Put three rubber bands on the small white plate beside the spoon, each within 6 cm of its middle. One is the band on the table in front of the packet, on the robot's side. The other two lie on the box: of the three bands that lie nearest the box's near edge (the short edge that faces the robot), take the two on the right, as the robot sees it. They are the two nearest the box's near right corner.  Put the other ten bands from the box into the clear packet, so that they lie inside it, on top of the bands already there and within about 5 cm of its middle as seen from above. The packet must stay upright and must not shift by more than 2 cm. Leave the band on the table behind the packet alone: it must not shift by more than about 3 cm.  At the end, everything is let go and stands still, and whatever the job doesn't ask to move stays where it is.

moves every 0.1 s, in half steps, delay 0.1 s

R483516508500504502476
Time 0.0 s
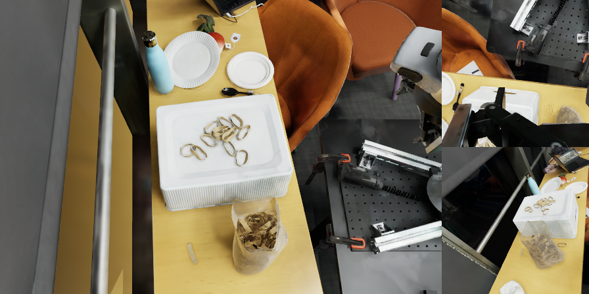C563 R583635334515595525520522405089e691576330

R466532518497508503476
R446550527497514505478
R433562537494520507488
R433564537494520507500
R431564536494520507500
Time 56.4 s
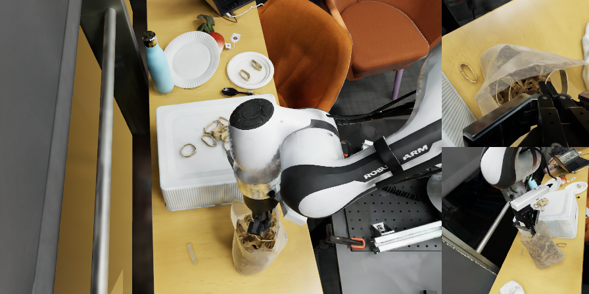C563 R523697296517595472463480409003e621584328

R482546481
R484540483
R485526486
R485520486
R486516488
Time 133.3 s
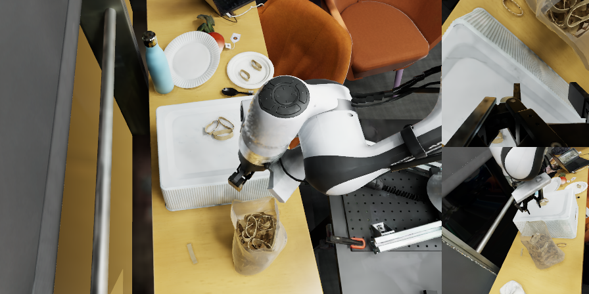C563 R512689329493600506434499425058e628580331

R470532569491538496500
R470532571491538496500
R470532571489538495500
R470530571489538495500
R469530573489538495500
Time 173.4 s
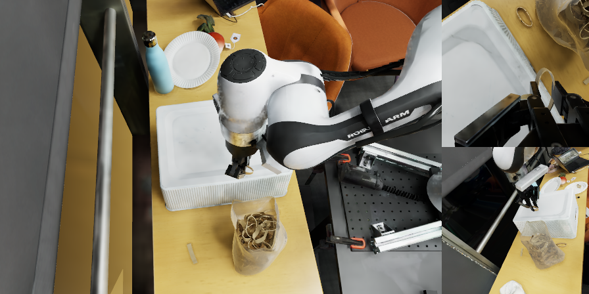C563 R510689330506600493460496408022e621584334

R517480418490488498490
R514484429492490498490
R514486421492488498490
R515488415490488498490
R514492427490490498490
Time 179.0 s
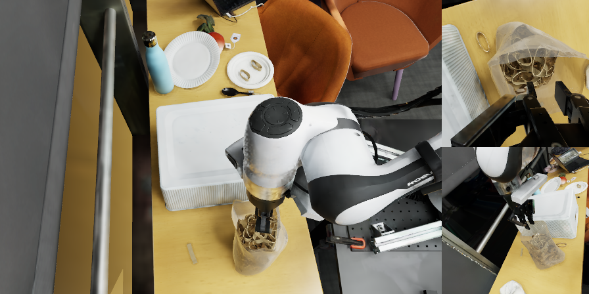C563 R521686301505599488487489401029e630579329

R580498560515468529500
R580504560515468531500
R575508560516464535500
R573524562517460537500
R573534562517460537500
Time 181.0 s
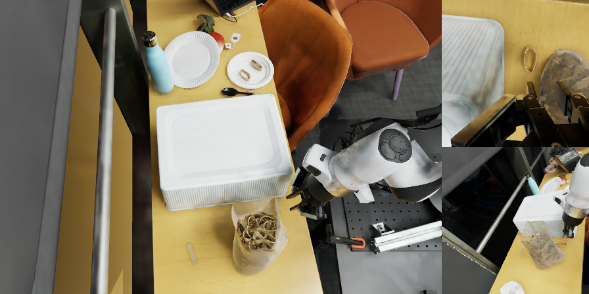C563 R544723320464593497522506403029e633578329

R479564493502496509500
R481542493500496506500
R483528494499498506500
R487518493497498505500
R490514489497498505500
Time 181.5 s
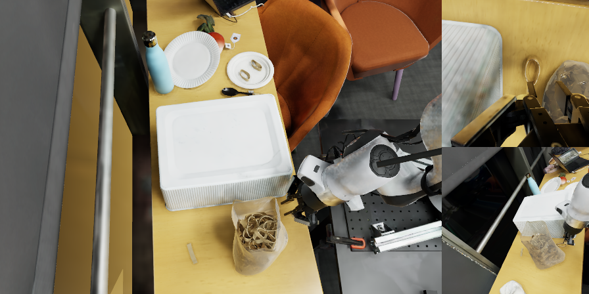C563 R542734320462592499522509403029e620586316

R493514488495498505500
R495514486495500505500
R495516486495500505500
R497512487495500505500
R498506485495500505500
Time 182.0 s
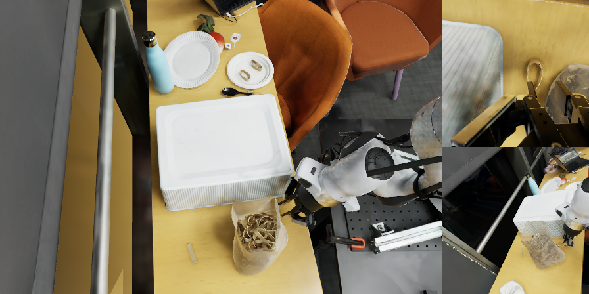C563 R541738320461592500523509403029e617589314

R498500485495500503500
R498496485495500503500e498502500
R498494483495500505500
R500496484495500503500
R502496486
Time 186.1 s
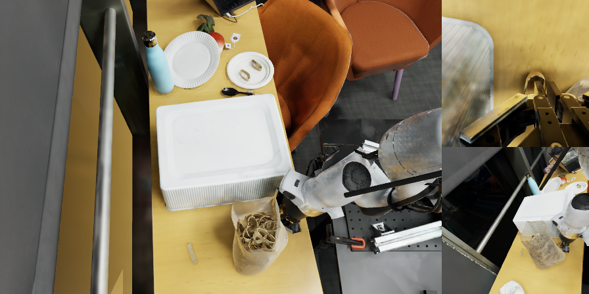C563 R535751319463593500527511404011e606600310

hold
R500498500500500500489
R500498500500500500489
R500498500500500500491
hold
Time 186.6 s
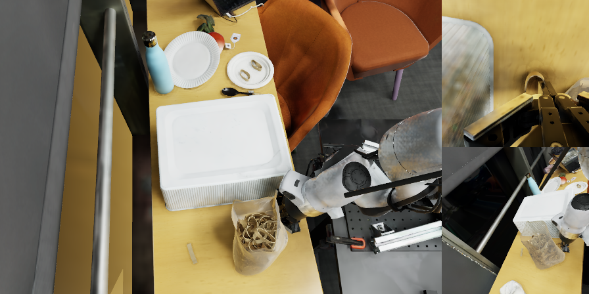C563 R535751319463593500527511404002e606600311

R510478501
R518456501
R529422499
R539394500
R547372502
R553362501
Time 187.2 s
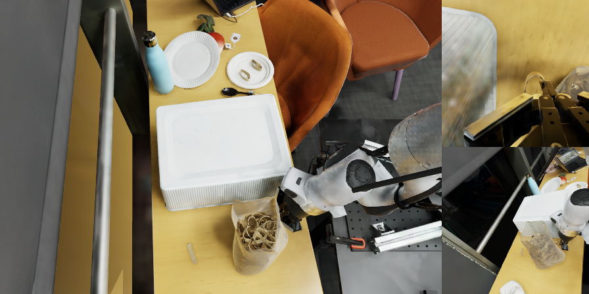C563 R535743318463593501526512404002e612594313

R555360502497498495498
R554360499494498490498
R547360504494500484498
R537356509492502482498e666432569
R529364522493502478498e650448544
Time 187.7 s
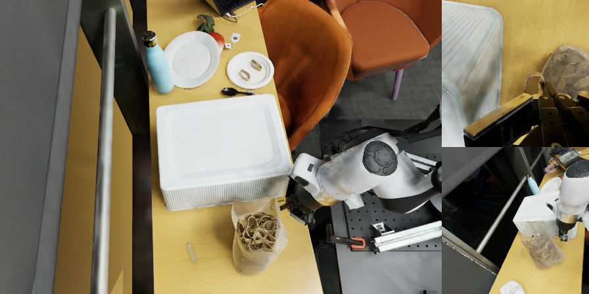C563 R539723318468595501525509404002e631579327

R526374527493500480498
R509404552495504488498
R493434575497506497498
R491466566498506500498
R485486575500508500498
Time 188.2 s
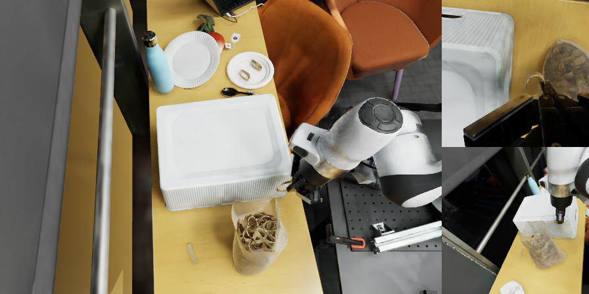C563 R541704325477597498523504403002e649573333

R480494579500508502498
R479496573500508502498
R473498582500508502498
R469500589500510502498
R470502579500508502498
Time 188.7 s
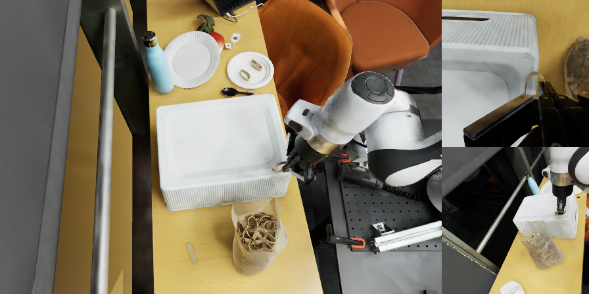C563 R538702338476597498518503402002e649573334

R470502585502508500498
R469502591502508500498
R473502580502508500498
R473502588501508502498
R474502593501510502498
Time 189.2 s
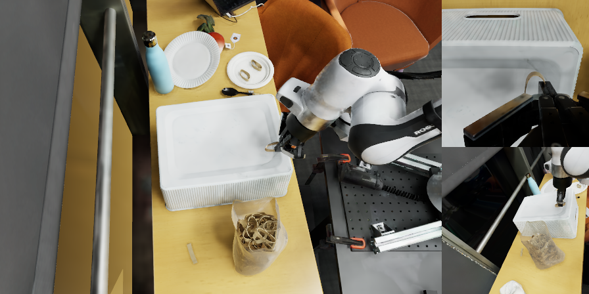C563 R534702352475597499514503401002e645574336

R477502583500508502498
R479502590501508502498
R480504596501508502498
R483504584502508500498
R483504591502510500498
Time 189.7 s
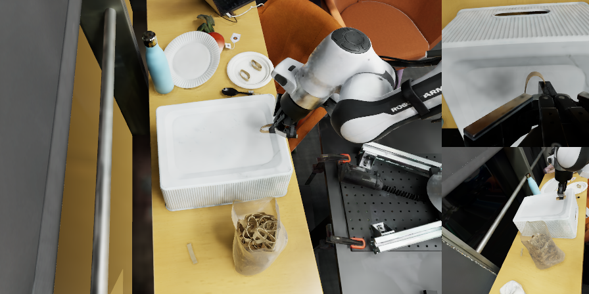C563 R531702366473596500509502400002e642575337

R484502597502510500498
R487502585501508502498
R488502594501508502498
R491504599501508502498
R492504589502508500498
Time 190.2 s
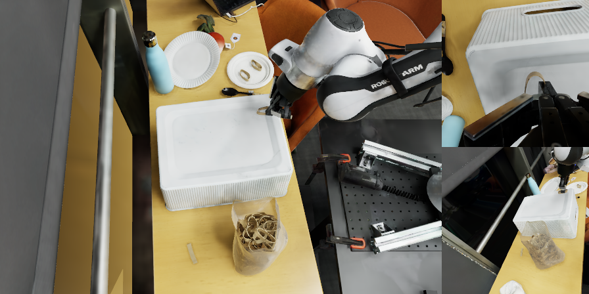C563 R530702380472596501504502400002e638576340

R492504595502508500498
R493502599502510500498
R492502589502508500498
R494504596502508500498
R495504602502510500498
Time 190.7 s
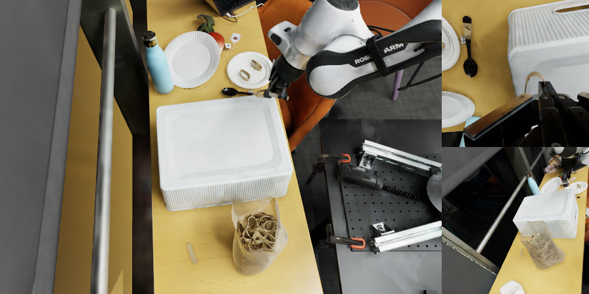C563 R529702394471596502499502400002e634578342

R496504590502508500498
R496504598502510500498
R495504602501510502498
R495504592501508502498
R496504598502508500498
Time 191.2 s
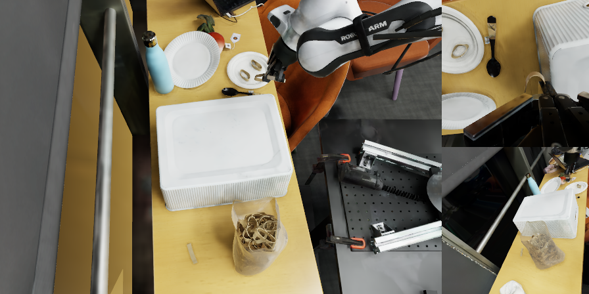C563 R529701409470595503494501400002e630580346

R497504602502510500498
R495504592502508500498
R496504598502508500498
R496506604502510500498
R497506594502508500498
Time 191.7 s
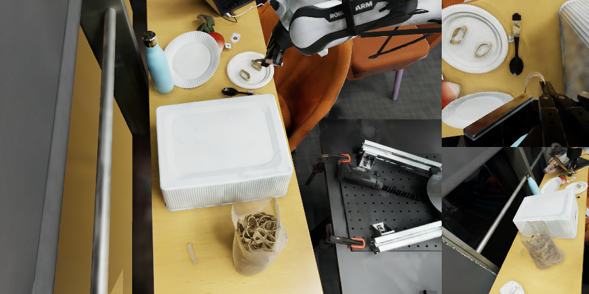C563 R529701423469595504489500401002e625584350

R497514600502510500498
R498522605502510500498
R497522592504510501498
R498540588504510501498
R497556584502512500498
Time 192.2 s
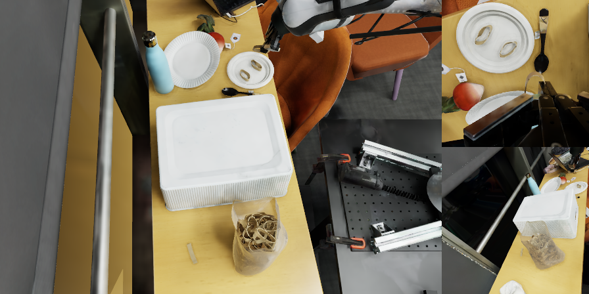C563 R529703437468595505484500401002e620588356

R496554571502510500498
R494568563503512503498
R494578554503512503498
R494570548505510503498
R495578542508512502498
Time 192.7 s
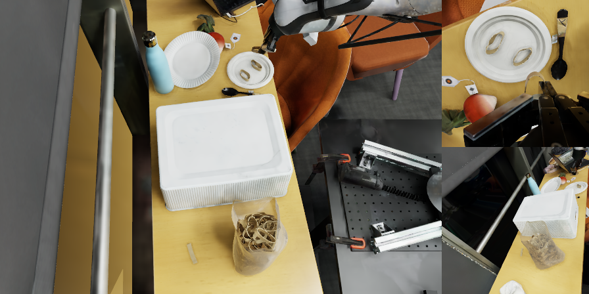C563 R529714445468595505478497403002e614595362

R496584538507512504498
R498572532507510504498e479542534
R500578533508510502498
R502580533508512502498
R500570533507510504498
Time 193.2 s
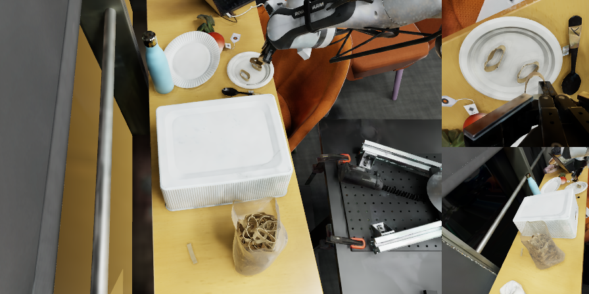C563 R528729446468595506473497404002e610603366

R500568531507508504498
R500562531508508502498
R502554532508508502498
R500546531510506502498
R500532531510504502498
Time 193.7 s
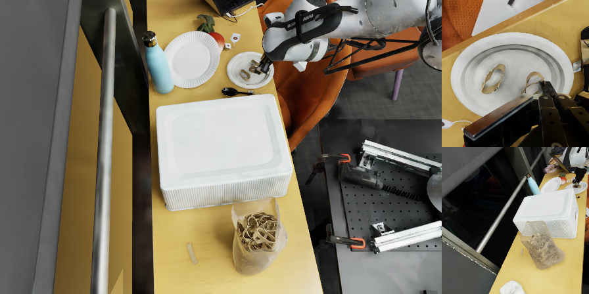C563 R528741446467594506469496405002e606609370

R503526530508504502498
R503522530508504502498
R505520530508504502498
R505522530508504500498
R505522528508504500498
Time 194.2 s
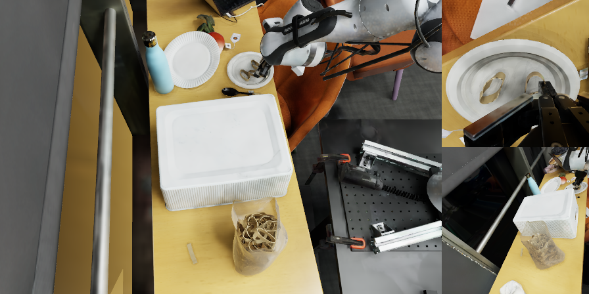C563 R528746446467594506469496405002e605612372

R505524528508504500498
R505518528510504501498
R506516524508502500498
R507516522508502500498
R507516522508502500498
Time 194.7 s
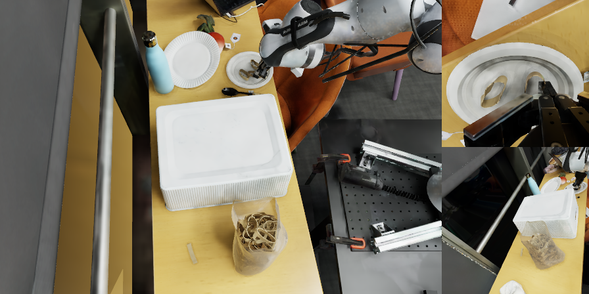C563 R528747447467594507469496405002e605614373

R509516523506502500498
R509516523506504500498
R507514520506502500498
R502506515
R500500508
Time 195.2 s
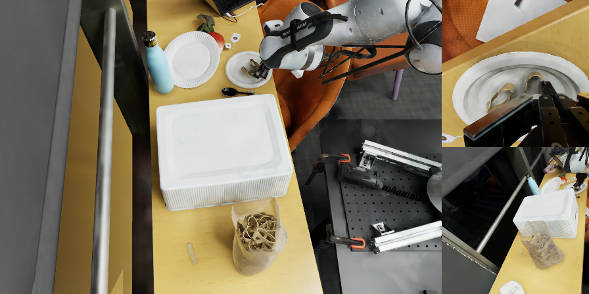C563 R528749449467594510468499405002e604615373

R501500504
hold
hold
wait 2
R502500499500500500514
R502498499500500500509
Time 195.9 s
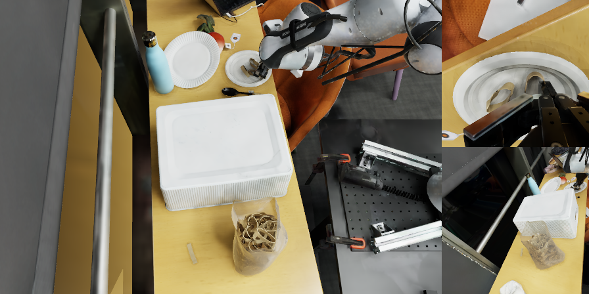C563 R528749450467594511468499405003e604616374

R504486499500500500508
R505468497
R505442495
R508416492
R511424490
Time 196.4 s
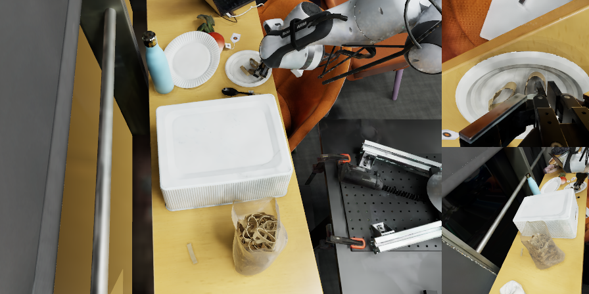C563 R528748451466593512468500405011e605615374

R515440481
R519464474495500497500
R520478472493500494500
R519484474493500494500
R517482475493500494500
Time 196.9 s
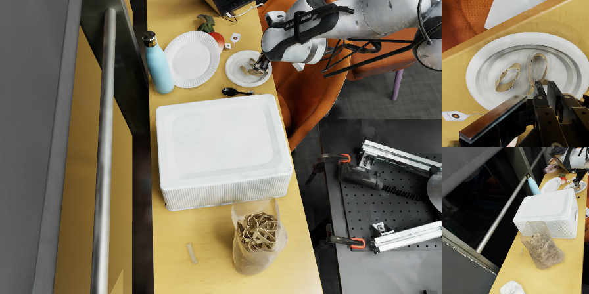C563 R528741452465593513468501405011e606611372

R513480481495500497500
R510484486
R506490491
R505498497
hold
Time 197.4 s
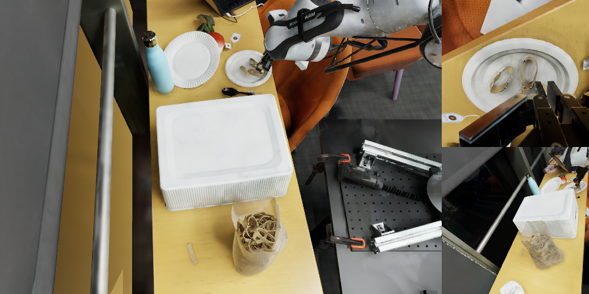C563 R530739449466594510468499405011e607608370

R497504503
R497504503
R495504505
R495504505
R495504505
R495504505
R495504505
R495504505
R499482504499500496540
R501458504498500491540
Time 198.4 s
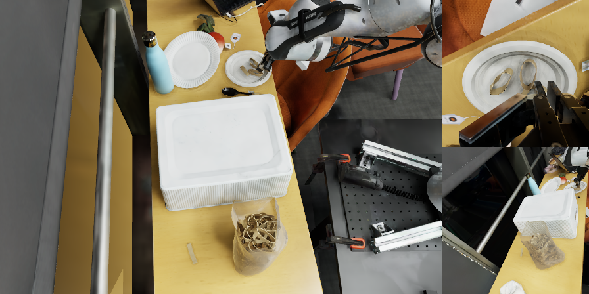C563 R531739449467594510468499405012e608607370

R507424504496500484540
R510394501494500482540
R514382495492502482540
R515382491492502483540
R517402492491502485536
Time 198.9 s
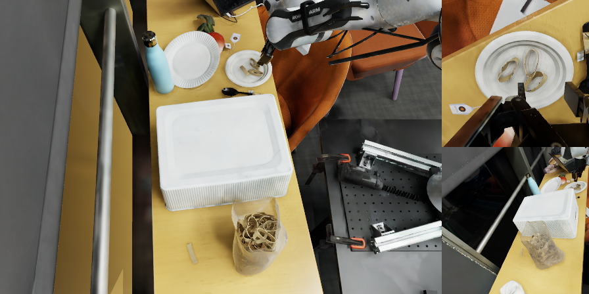C563 R532725450477597508468501405054e608603365

R517418492493502486527
R512450493494500490518
R506474493497500495509
R502490492
R500496494
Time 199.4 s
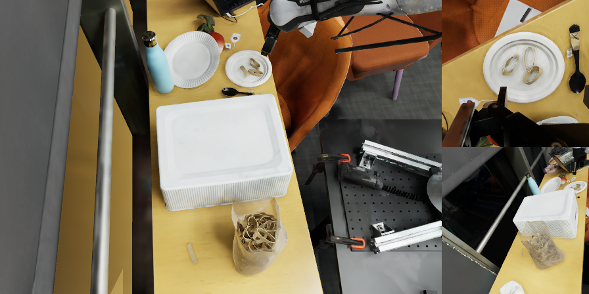C563 R534714450484599505467500405086e611598361

R500496494
R500494494
R499494496
R501494496
R500494498
R500494498
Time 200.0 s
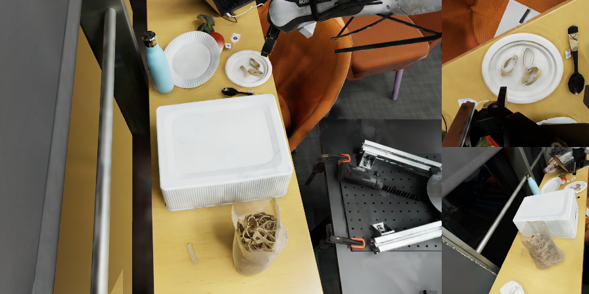C563 R534714450485599505468500405086e611598361

R500496498
hold
hold
hold
hold
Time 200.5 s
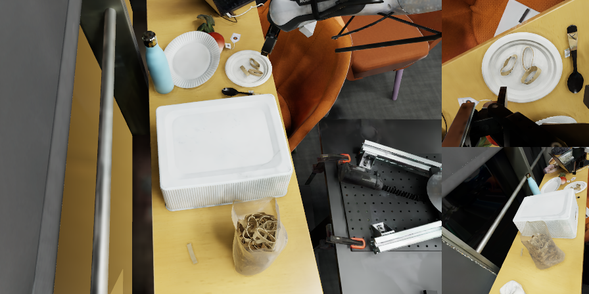C563 R534713449484599505468500405086e611598361

hold
hold
hold
hold
hold
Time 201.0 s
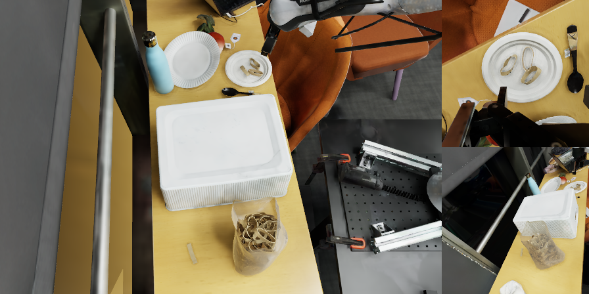C563 R534713449484599505468500405086e611598361

hold
hold
hold
hold
hold
